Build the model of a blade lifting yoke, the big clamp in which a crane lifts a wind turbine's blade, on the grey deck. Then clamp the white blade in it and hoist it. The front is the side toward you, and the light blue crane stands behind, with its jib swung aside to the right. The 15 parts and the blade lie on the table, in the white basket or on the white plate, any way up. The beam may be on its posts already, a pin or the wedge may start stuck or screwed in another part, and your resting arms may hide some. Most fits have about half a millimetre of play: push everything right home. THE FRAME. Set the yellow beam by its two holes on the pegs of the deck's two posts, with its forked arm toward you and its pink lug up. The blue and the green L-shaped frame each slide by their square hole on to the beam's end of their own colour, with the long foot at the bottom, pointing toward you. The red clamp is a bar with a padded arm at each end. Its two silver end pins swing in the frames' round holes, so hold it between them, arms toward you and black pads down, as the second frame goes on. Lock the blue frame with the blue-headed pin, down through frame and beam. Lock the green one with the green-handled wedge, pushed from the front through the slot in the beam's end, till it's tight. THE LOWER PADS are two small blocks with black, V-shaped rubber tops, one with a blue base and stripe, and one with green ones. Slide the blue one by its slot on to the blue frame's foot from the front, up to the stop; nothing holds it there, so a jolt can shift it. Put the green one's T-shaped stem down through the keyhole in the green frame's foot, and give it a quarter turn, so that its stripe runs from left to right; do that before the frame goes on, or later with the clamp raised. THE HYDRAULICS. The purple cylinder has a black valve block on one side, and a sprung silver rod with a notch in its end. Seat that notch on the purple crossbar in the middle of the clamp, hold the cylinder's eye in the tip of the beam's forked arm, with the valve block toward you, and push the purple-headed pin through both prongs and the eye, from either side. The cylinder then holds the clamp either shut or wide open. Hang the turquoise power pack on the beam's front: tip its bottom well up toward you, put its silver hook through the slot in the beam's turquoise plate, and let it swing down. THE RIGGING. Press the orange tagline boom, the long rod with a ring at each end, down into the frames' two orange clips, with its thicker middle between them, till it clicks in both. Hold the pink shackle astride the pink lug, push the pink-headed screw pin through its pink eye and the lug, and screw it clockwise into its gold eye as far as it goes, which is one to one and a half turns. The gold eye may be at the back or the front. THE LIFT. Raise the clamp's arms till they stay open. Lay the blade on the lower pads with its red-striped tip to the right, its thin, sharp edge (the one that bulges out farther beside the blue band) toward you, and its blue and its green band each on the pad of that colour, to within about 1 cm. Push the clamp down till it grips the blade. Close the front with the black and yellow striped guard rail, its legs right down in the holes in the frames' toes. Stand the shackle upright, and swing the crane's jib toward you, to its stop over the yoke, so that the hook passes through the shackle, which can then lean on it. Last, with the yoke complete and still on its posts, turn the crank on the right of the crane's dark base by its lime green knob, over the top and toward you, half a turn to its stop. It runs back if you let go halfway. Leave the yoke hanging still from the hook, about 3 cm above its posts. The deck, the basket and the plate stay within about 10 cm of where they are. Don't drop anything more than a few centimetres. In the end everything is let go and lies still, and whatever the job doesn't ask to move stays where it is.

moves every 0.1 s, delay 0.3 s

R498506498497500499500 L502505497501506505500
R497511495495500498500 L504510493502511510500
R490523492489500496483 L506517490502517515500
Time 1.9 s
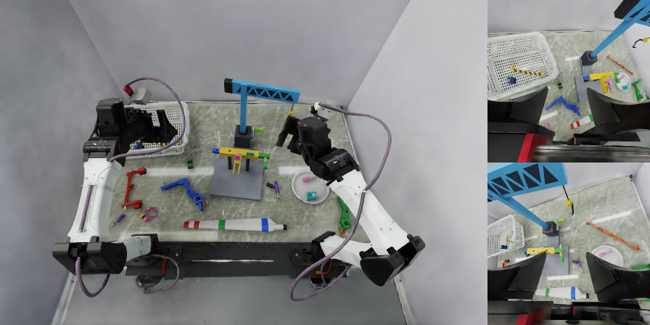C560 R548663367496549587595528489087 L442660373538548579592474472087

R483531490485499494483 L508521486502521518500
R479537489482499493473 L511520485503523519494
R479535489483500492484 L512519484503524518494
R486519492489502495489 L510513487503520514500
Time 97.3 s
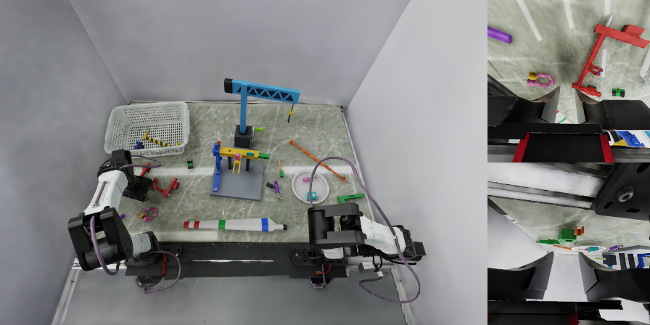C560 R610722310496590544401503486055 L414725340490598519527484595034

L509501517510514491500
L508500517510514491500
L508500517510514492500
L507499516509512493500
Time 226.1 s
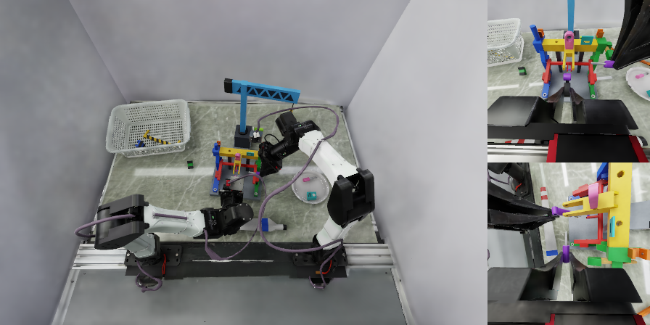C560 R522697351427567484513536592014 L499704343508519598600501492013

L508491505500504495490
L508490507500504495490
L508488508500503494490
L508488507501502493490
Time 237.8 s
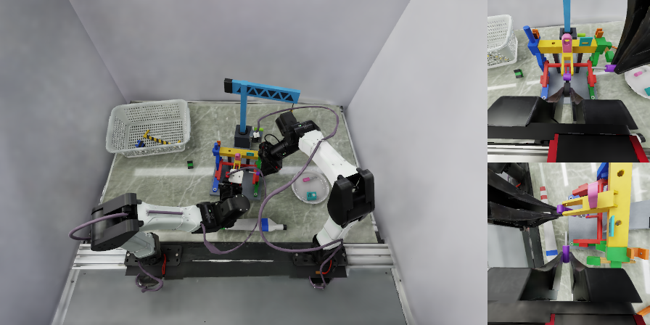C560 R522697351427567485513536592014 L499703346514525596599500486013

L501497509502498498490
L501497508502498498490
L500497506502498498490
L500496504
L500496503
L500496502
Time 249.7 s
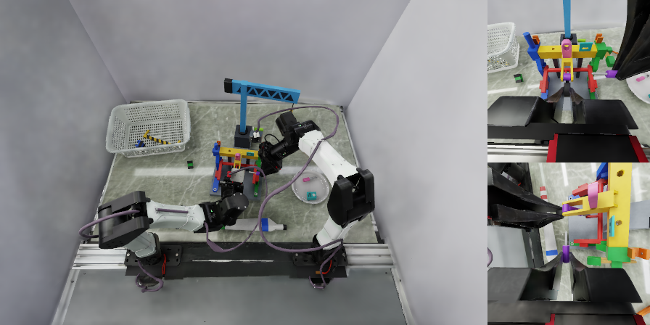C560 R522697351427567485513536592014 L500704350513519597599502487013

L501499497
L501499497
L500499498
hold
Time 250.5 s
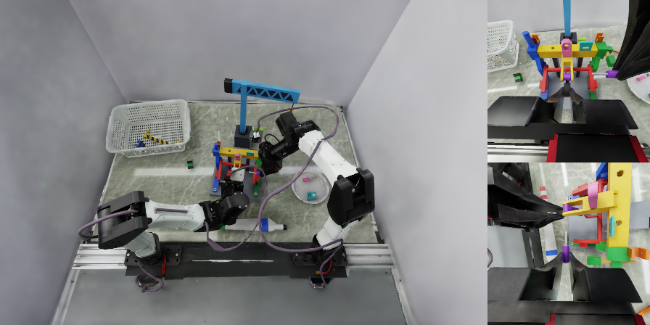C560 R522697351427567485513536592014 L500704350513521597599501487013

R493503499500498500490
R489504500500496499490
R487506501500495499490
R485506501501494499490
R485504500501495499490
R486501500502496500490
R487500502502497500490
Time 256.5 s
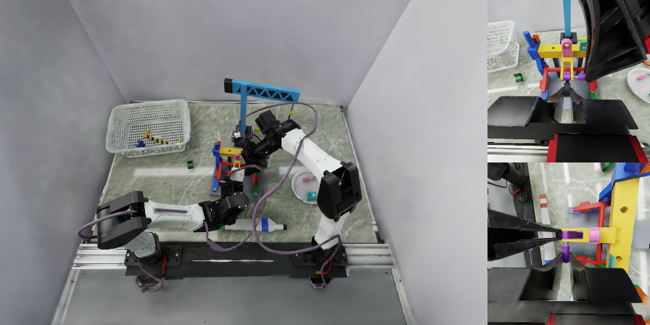C560 R508699352430569482510535593014 L500704350513521597599502487013

R493500500
R493500501
R493500501501498502490
R493500500501498502490
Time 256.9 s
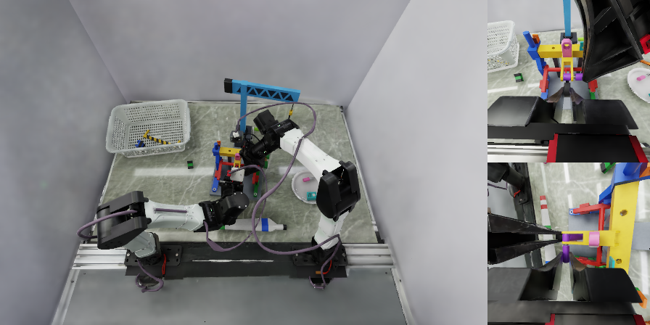C560 R507699352430569482511536593014 L500704350513521597599502487013

R500500500500500500490
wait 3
L501500500500500500514
L501500500500500500512
L501500500500500500511
hold
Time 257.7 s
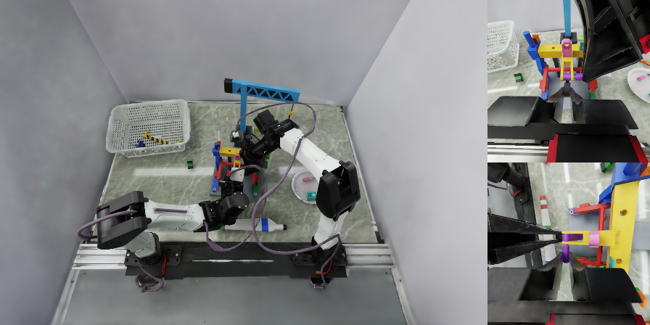C560 R507699352430569481511536593014 L500704350513521597599502487013

R502500500
hold
hold
hold
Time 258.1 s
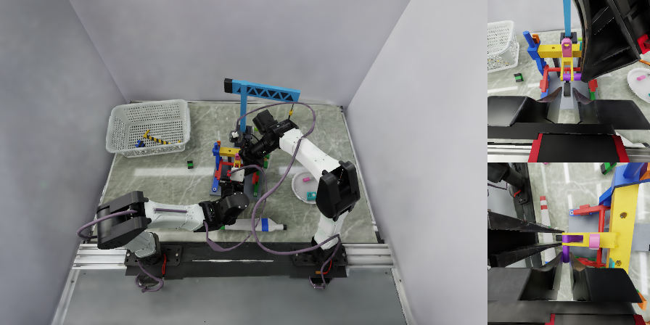C560 R506699352430569481511536593014 L500704350513521597599502487025

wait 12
R498499499500499501490
R496498499501499503490
R495498500501499504490
R493497501501499504490
R492497501501499504490
R490497501501499504490
R491498501501499504490
R491497501501499504490
R491497501501499504490
R491497501501499504490
R491497501501499504490
R491497501502499505490
R492497501502499504490
R493497501501499504490
R500500500500500500490
hold
hold
hold
R500500500500500500514
R500500500500500500512
R500500500500500500511
hold
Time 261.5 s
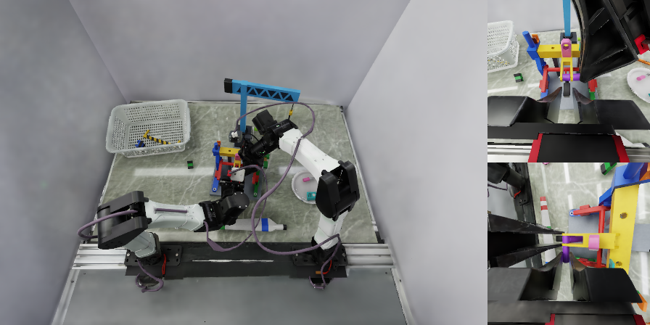C560 R506699352430569481511536593014 L500704350513521597599502487025

R502501500
R502501500
R502501500
R502501500
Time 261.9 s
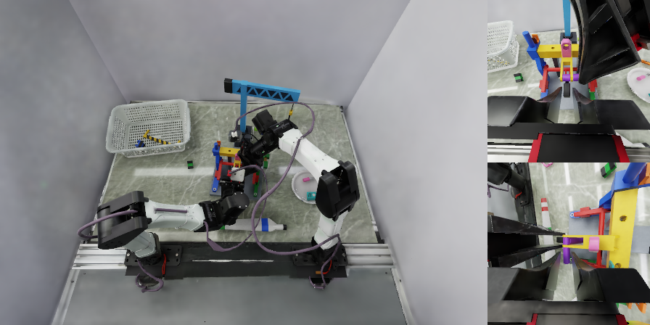C560 R505699352429568481510536593025 L500704350513521597599502487025

R502502500
R502502499
R502502500
R502502499
R502502499
R502502500
R502502500
R502501500
R501501500
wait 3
L498499496500500501500
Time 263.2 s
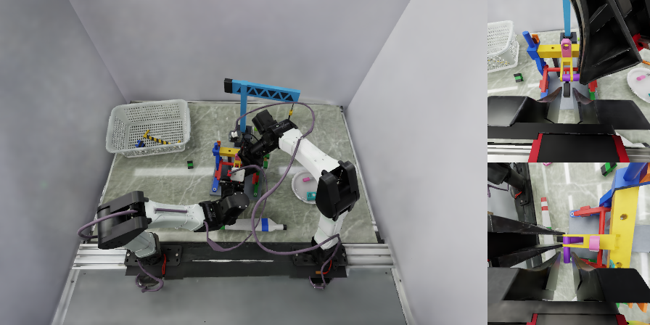C560 R505699352429568481510536593025 L500704350513521597599502487025

L496499493499499502500
L493493485499499503500
L490486481500497502500
R502497499499500500500 L489478478500497500500
R504493498498500499500 L490473477501497499500
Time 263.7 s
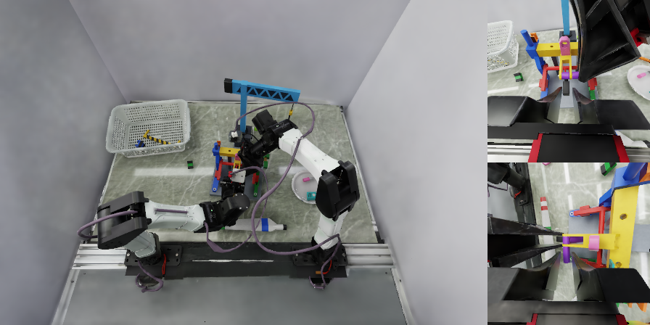C560 R505699352430569481511536593025 L500704348513522597599504485025

R505484500 L491475479499501499500
R506476504498500499500 L491480480497506500500
R509473507499500499500 L485484486495512502500
R513475507500500499500 L482486490492517503500
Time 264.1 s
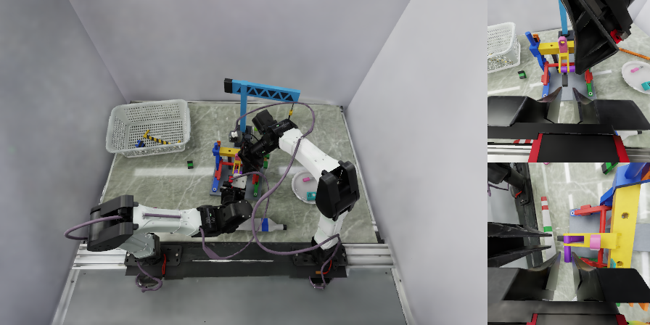C560 R506698352430569481511537592025 L501699341515523596598505483025

R517482508502505499500 L475493496491521504500
R519487511504509498500 L467503500490524507500
R520491511507515497500 L460511507491523509505
R521489509510519497500 L461512508491523509505
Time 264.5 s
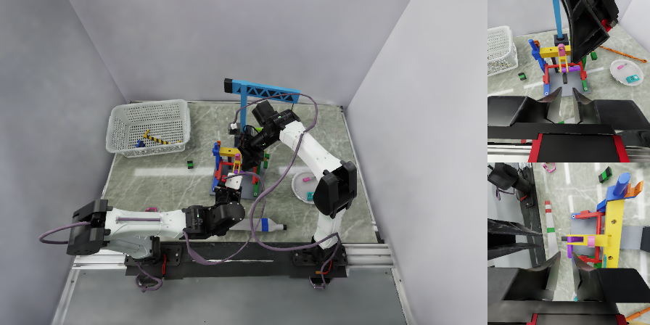C560 R506689354430569481511536592025 L499690336527526593596500473025

R525488507513523498507 L466512508492521508500
R527488509515526498507 L471513506493520507500
R530494511516527498509 L477515503493519507500
R533500512515528497500 L481515501494518506500
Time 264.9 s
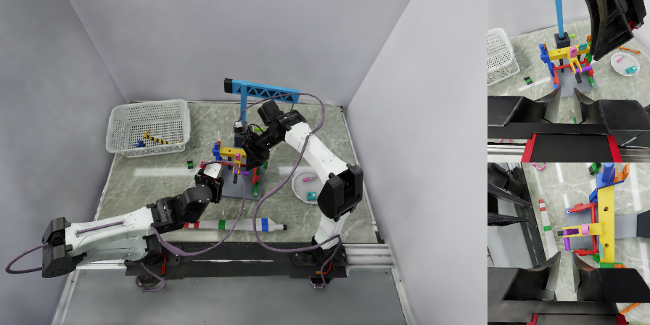C560 R511689355432573491523533591026 L485687341539532586591498459029

R536506512515528497506 L485513499495516505500
R538508511515528497500 L488510498496514503500
R540510511515528497506 L493508497497512502500
R541510510516528497500 L496505497497511501500
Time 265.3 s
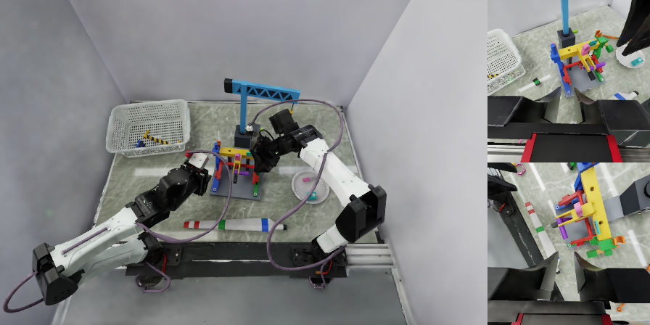C560 R519689352436576514544522587035 L475687346546537581587500451029

R543512510516528497506 L498503497498509501500
R545514509516528497500 L498501498499507500500
R534508512513522498500 L500498498501506499500
R534509512513522498500 L501495499502505499500
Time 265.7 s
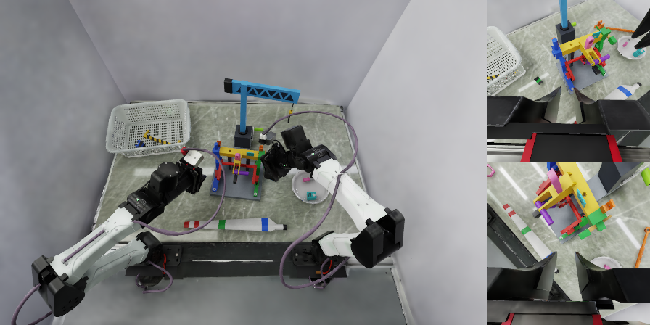C560 R530694350446577535564511576041 L471689346550542576584500445029

R535511511513522498500 L502494499502504499500
R532512508511519498500 L501495500502503499500
R536512505512520498508 L501494501502502498500
R537511506513521497508 L501493501503502498500
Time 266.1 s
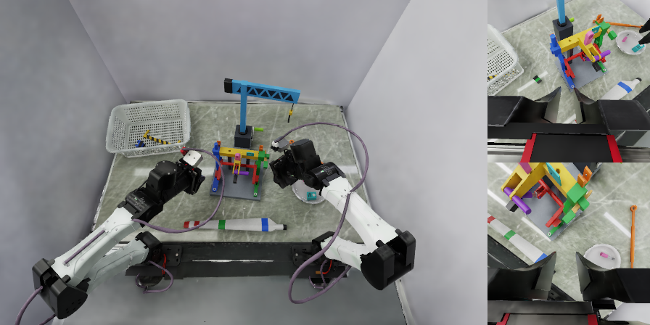C560 R540699349457575550578502563043 L470690346552544573582499442029

R533512506511519498505 L501493501503502498500
R536513504511520497500 L501494501503501498500
R538513505513521497500 L501496502
R534512505511519497500 L502498502
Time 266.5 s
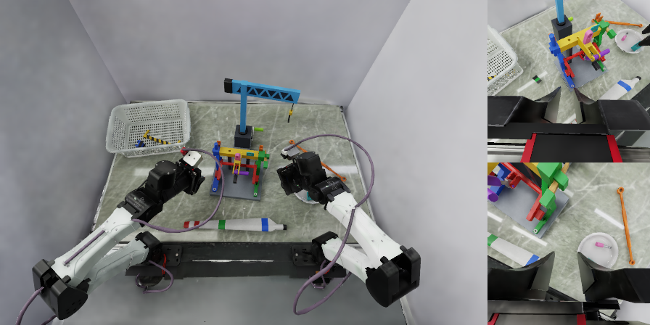C560 R550704346469573561587495550050 L470690345553544572581499441029

R537513503512520497500 L501499502
R537511505512521497500 L501500502
R533512504511519497500
R532510504510518497500 L500502500
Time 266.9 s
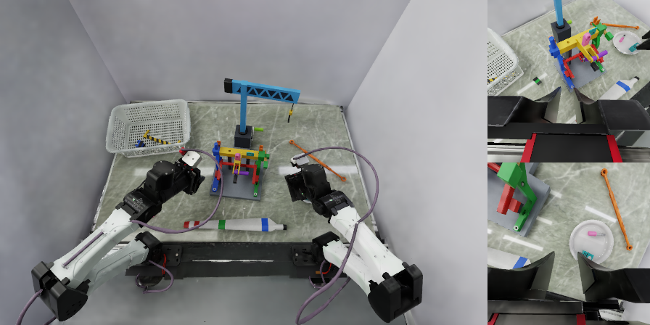C560 R558710344481570569593489536051 L470689345554542572580499440029

R528507505510517497500 L500503500
R528509504510517497500 L499504500
R524507504509515498500 L499504499
R522504505509513498500 L499504499
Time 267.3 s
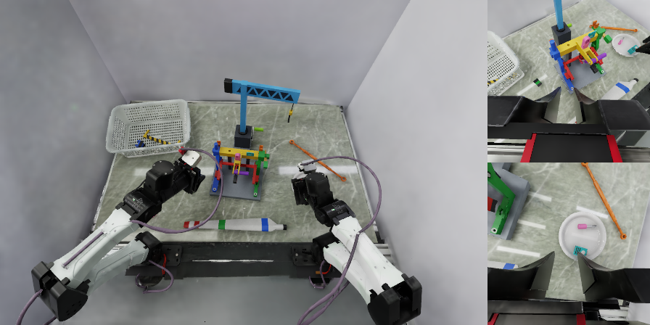C560 R566714342493566575596485522051 L471688346555541573580499440029

R520502506508512498500 L499504499
R519502505508511498500 L499504499
R518503504507511498500 L499504500
R517502504507510499500 L500503500
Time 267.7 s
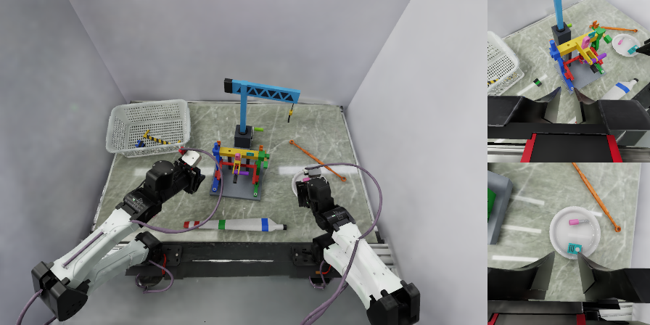C560 R571717342502563578598482512051 L471688346555541573580499440029

R516502504506510499500
R516503504506510499500
R513502504506508499500
R511501504506507499500
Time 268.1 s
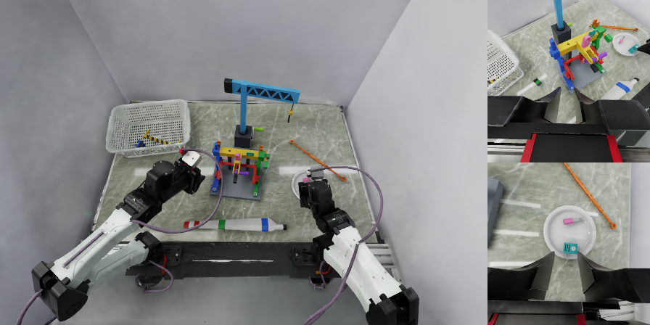C560 R574718341507560580598481506051 L471688346555541573580499440029

R509499505505506499500
R509498505505506499500
R508499505504505500500
R508499505504505500500
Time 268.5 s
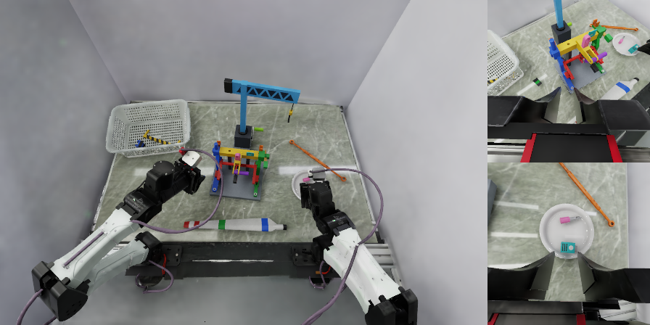C560 R576719341510559580598480503051 L471689346555541573580499440029

R506499504504504500500
R504499503503503500500
R502498502
R500499501
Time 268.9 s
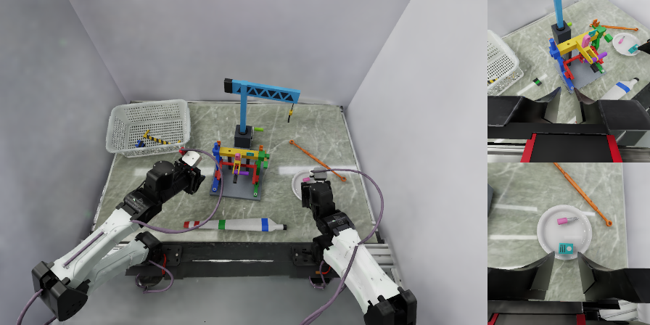C560 R577719342512558581598480500051 L471689346555541573580499440029

R500500500
hold
hold
hold
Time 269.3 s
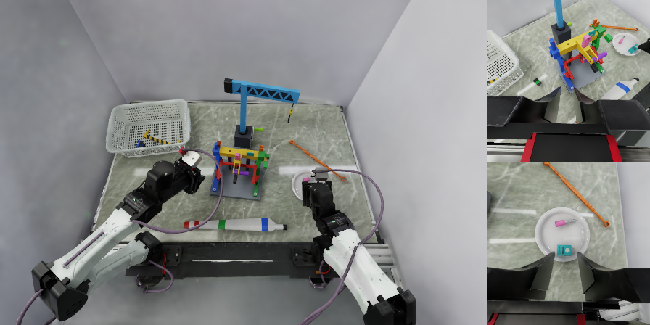C560 R578718342514556582598480497051 L471689346555541573580499440029

R499504501
R498506502501500500500
R498511502
R498514503
R499515503
R499513504
R499508504
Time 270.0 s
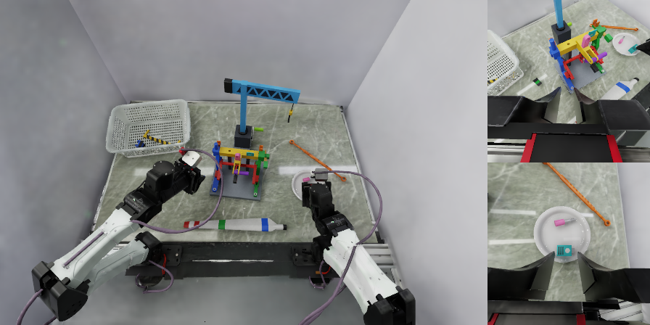C560 R578721342515555582598480496051 L471689346555541573580499440029

R499505505
R499505504501500500500
R500507503
R499507502
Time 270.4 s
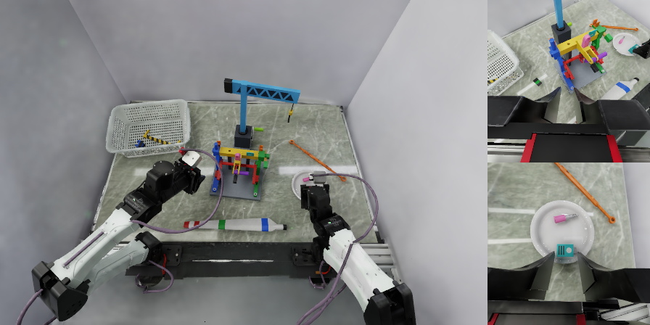C560 R578726342515555582598480496051 L470689346555541573580499440029

R500506502
R500505502500499499500
R500504501
R500503501
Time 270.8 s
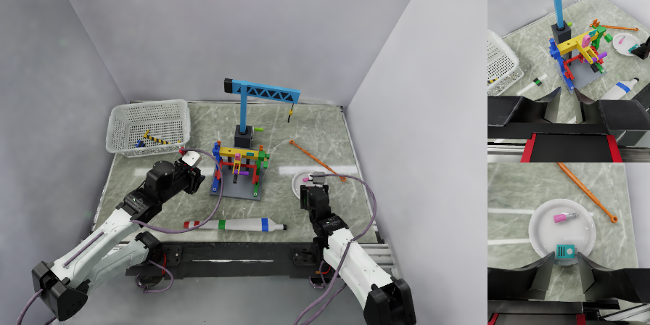C560 R578728343516555582598480495051 L470689346555541573580499440029

hold
hold
hold
R500501500499499499460
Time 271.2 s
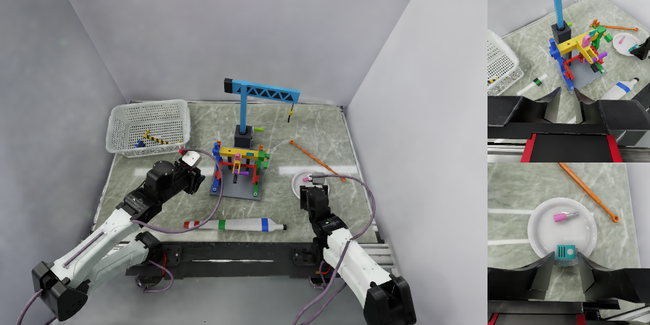C560 R578729343516555582598480495051 L470689346555541573580499440029

R500501500499499499460
R500501500499499499460
R500500500499499499464
R500500500499499500464
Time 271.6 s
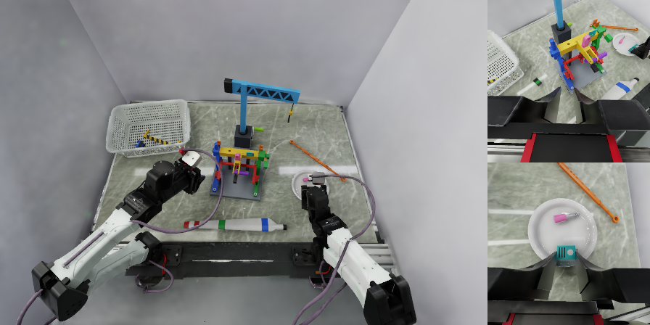C560 R578729343516555582598480495038 L470689346555541573580499440029

R500500499499499500464
hold
R498501499
R498501499
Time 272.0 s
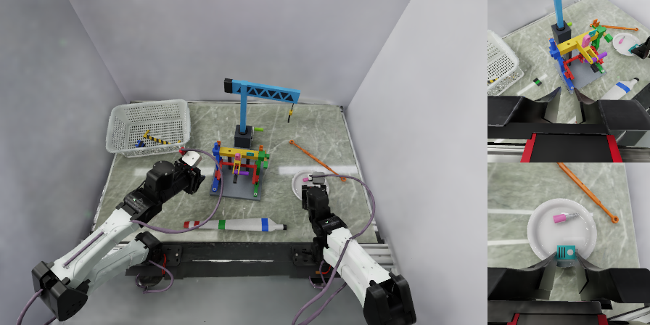C560 R579729344516555582598479494037 L470689346555541573580499440029

R498500499
R498500499
R498501499
hold
hold
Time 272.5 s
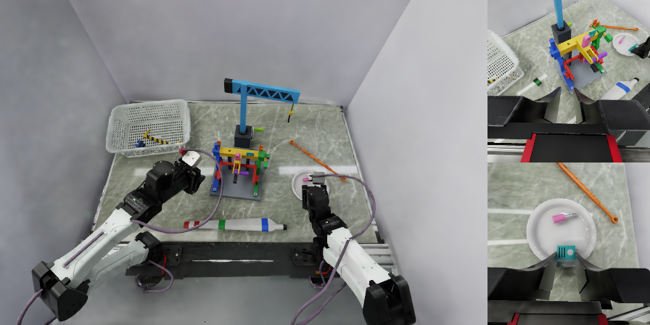C560 R579729344516555582598479495037 L470689346555541573580499440029

R500499497498500500490
R501499494496500499490
R501490493495499499490
R501481493496499499490
R502475493497498499490
R503473494499497499490
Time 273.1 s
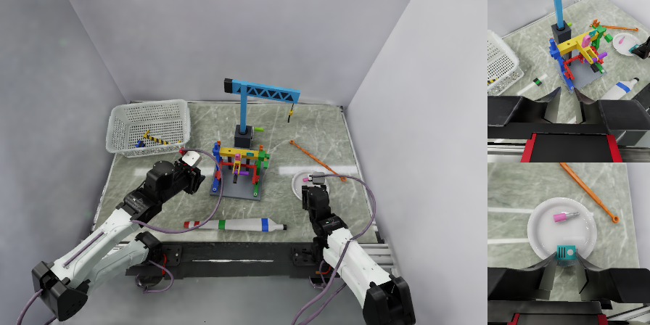C560 R578729343515556581598479496037 L470689346555541573580499440029

R504473494500496499490
R503475494499495499490
R501471494499491499490
R499469493498488499490
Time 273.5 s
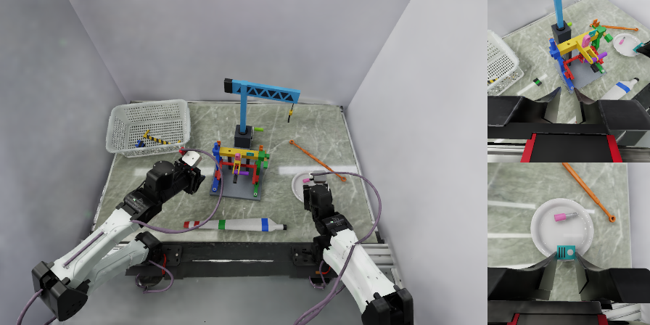C560 R579723340513560579598479500037 L470689346555541573580499440029

R496459494499482499490
R493451495499478499490
R488448498499475498490
R484448500500473498490
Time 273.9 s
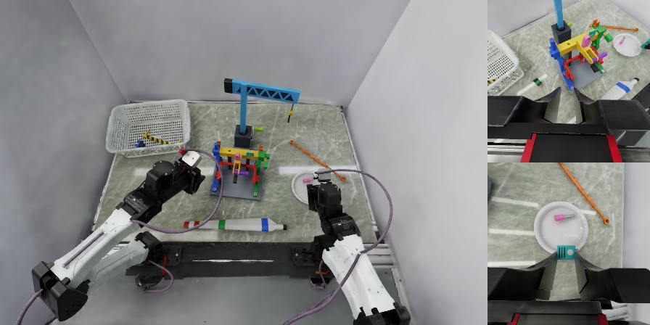C560 R580716338507561579598479507037 L470689346555541573580499440029

R477456503500471497490
R474460505500472497490
R468463508501472497490
R465463511503473497490
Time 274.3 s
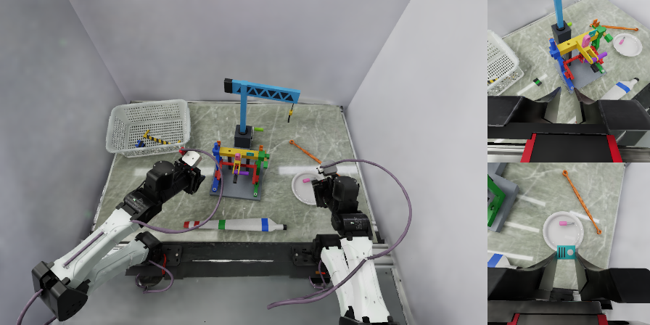C560 R578700337493561579594478525037 L470689346555541573580499440029

R460467513504473498490
R458469515505474499490
R468476512505481499490
R467476513507482500490
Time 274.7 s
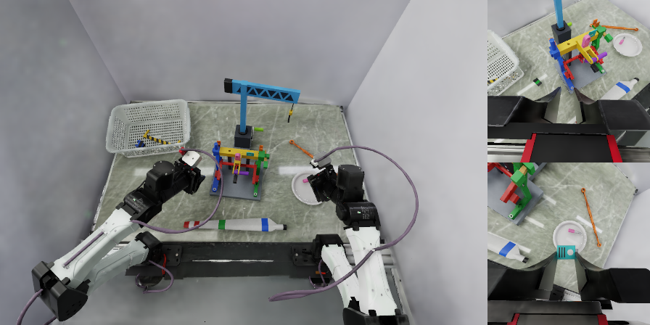C560 R570690339475563573584477549037 L470689346555541573580499440029

R464476514508481501490
R466475514509483501490
R461474518510482502490
R458476520510481503490
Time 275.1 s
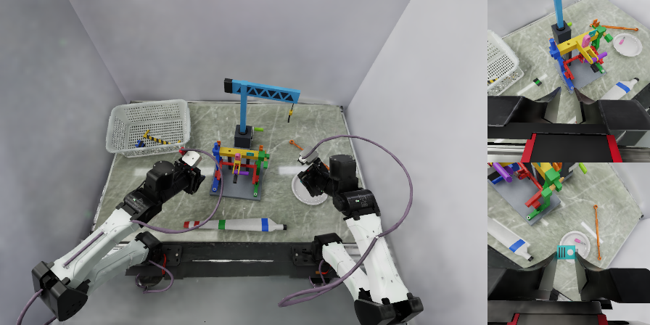C560 R560686341462564566572476565037 L470689346555541573580499440029

R460476520511483503490
R457475521512481504490
R454476521513480505490
R457476519513482505490
